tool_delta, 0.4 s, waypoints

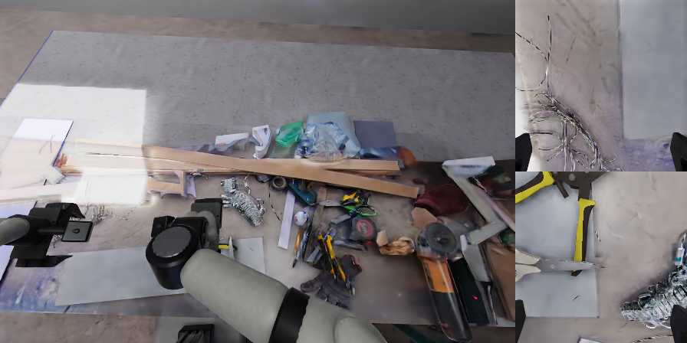R -104 531 57, -1 100 -2, -3 2 100, 89. L -447 531 45, 2 100 0, 1 0 -100, 89. Camera 691, 3 92 39, 100 -3 0

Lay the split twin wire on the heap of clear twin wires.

L498475534500500500444
